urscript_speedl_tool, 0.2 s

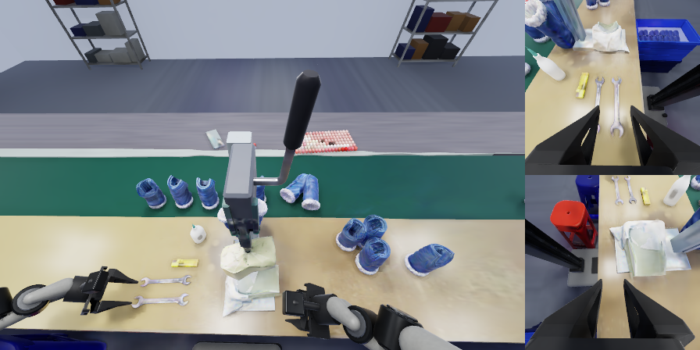R 60 623 74, -67 74 5, 7 0 100, 33. L -377 633 121, 78 62 5, 5 1 -100, 47. Camera 739, -1 76 65, 100 2 0

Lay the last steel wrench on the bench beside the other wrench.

speedl(in_tool([0.000, 0.000, 0.000, 0.00, 0.00, 0.00]), a=5) # right
rq_move(156) # right
speedl(in_tool([-0.002, -0.003, -0.004, 0.00, 0.00, 0.00]), a=5) # left
rq_move(119) # left
